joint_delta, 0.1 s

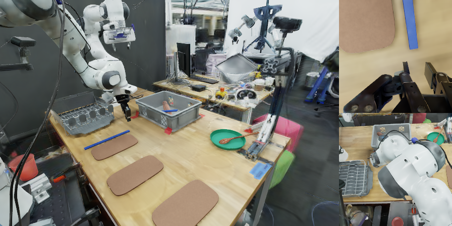R joints 48 39 -12 -111 12 152 33, 517 362 95, 6 1 -100, 10 99 2, 30. Camera 219 -526 546, 51 75 -43, 81 -58 -5

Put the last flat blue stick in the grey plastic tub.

R497469529454488496439501
